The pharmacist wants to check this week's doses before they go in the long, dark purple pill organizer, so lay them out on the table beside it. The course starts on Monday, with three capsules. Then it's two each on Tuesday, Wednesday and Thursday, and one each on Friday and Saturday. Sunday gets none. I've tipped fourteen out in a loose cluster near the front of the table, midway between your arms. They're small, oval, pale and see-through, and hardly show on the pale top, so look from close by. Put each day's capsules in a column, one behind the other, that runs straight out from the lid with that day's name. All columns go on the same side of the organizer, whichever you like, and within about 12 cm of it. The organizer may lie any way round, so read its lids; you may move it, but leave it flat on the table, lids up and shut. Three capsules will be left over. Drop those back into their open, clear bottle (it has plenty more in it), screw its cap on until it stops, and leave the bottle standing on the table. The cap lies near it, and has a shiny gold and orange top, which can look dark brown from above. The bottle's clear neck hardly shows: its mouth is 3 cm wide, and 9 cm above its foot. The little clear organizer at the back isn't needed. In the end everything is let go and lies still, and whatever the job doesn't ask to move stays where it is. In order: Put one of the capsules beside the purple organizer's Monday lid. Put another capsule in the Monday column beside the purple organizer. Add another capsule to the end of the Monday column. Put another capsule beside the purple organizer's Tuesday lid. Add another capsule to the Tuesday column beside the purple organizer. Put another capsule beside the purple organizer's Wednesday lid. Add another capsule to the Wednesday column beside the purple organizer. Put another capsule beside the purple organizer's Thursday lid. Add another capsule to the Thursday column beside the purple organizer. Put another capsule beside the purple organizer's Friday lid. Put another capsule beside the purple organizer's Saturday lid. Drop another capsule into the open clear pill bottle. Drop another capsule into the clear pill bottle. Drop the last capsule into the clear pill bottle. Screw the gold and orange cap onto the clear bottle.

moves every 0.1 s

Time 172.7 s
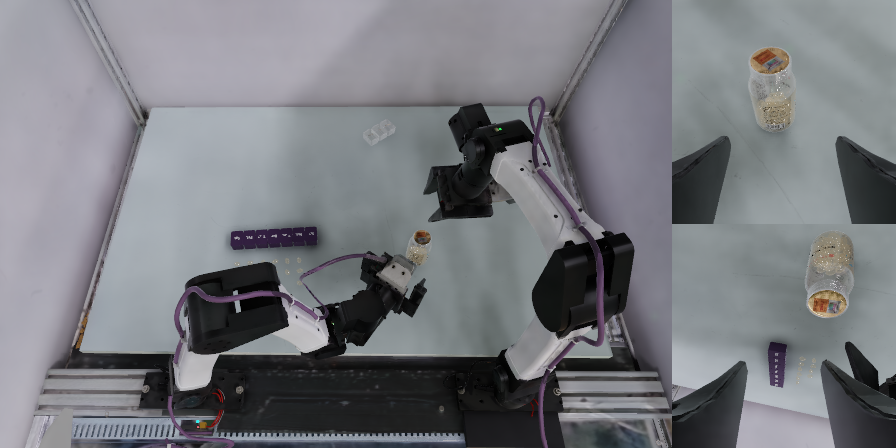C560 R545701374491598518509519402055 L533719350560511579580502440078

R500503501
R500502501
R500503501
R500502501
R500502501
hold
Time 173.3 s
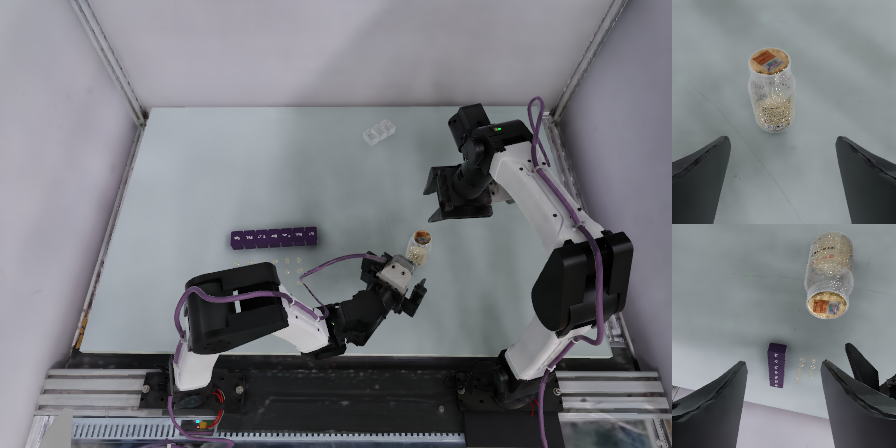C560 R545701374491598517510518402055 L533718350560510579580502440078

hold
hold
hold
hold
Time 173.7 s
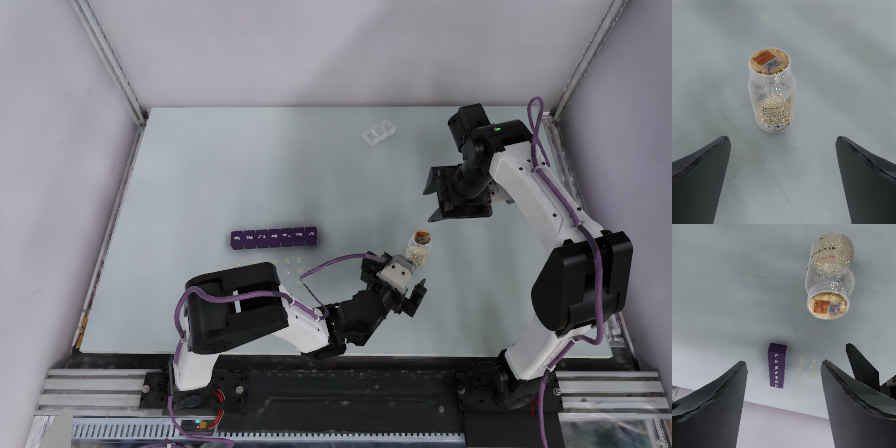C560 R545701374491598517510518402055 L533718350560510579580502440078

hold
hold
hold
hold
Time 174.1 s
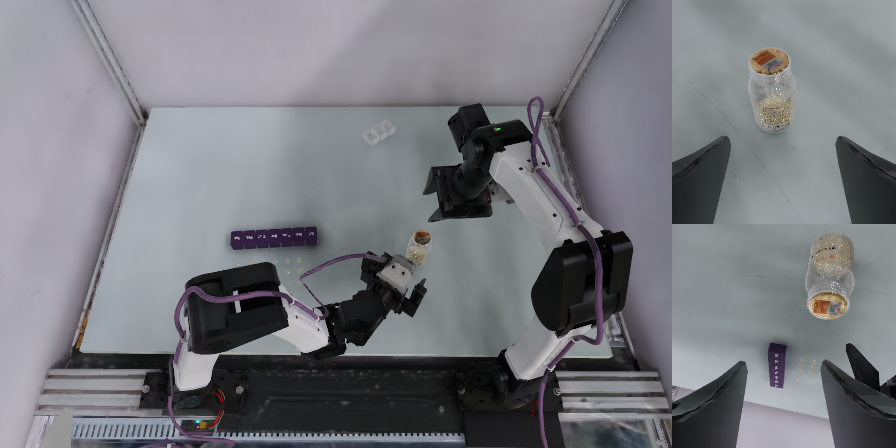C560 R545701374491598517510518402055 L533718350560510579580502440078

done
